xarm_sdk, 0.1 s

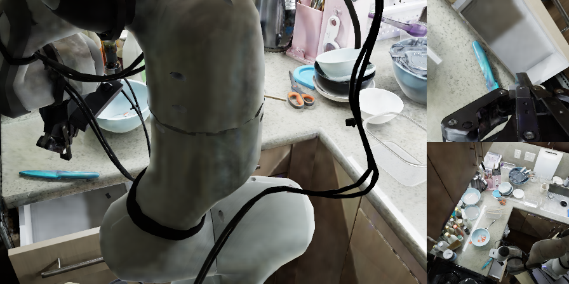R 320 360 126, 6 9 -99, -98 18 -4, 0. Camera -387 -75 784, 76 14 -63, 18 -98 0
arm.set_servo_cartesian([320.1, 360.2, 125.7, -177.4, 5.9, -100.2])
arm.set_gripper_position(0)

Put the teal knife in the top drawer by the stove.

arm.set_servo_cartesian([324.6, 361.4, 123.8, -178.0, 6.4, -99.4])
arm.set_gripper_position(2)
